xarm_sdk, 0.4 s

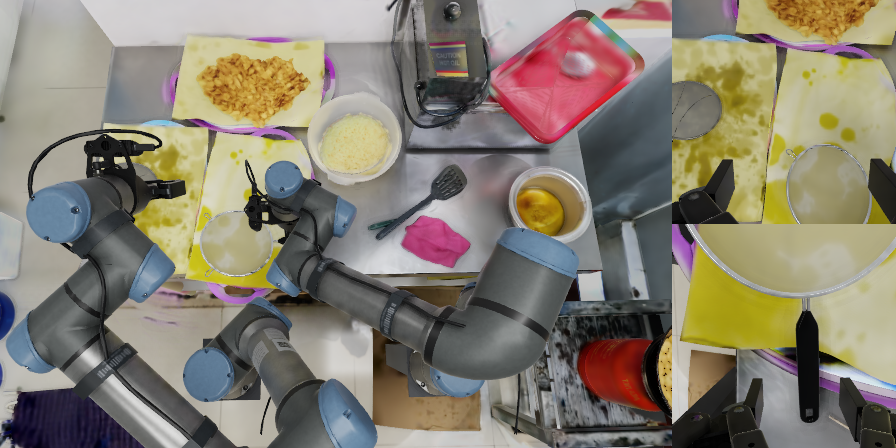R 344 103 135, -12 4 -99, 99 6 -12, 54. L 376 348 423, 47 -1 -89, 1 -100 1, 88. Camera 73 -6 1217, 26 0 -96, -2 -100 0
right.set_servo_cartesian([344.3, 102.8, 134.7, -173.4, -2.5, 93.2])
right.set_gripper_position(520)
left.set_servo_cartesian([376.3, 347.9, 422.8, 179.2, -27.7, 0.7])
left.set_gripper_position(850)

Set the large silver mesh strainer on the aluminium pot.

right.set_servo_cartesian([343.3, 119.1, 123.5, -172.3, -2.1, 96.6])
